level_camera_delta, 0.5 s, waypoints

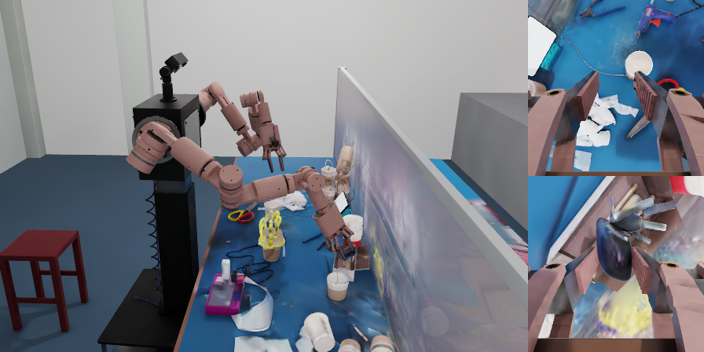R 282 795 1416, 46 89 7, 73 -42 53, 38. L 57 666 1915, 21 87 -45, -91 1 -41, 41. Camera 870, 0 34 94, 100 0 0

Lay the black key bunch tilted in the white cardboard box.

R499522502500500500515 L500500500500500500502
